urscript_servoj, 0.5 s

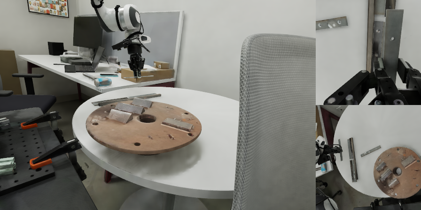R joints 22 45 12 -82 -25 119 40, 621 324 114, 3 -24 -97, -9 97 -24, 22. Camera 150 -499 298, 57 75 -34, 81 -58 9
servoj([0.3841, 0.7937, 0.2150, -1.4321, -0.4432, 2.0748, 0.6932])
rq_move(187)

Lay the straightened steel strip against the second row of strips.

servoj([0.4567, 1.1010, 0.1763, -1.0751, -0.4560, 1.9965, 0.7092])
rq_move(255)
